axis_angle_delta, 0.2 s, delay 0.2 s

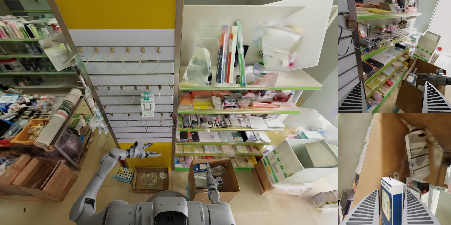R 501 -399 838, 82 -14 -56, -57 -25 -78, 52. L 503 112 1252, 43 -76 -49, -83 -55 11, 119. Camera -116 6 2311, 70 0 -72, 0 -100 0

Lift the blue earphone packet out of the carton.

right position: 2.2 -0.5 -1.6; rotation: -0.36 -0.89 -0.27 0.2
left position: 0.0 0.0 0.0; gripper: 11.9
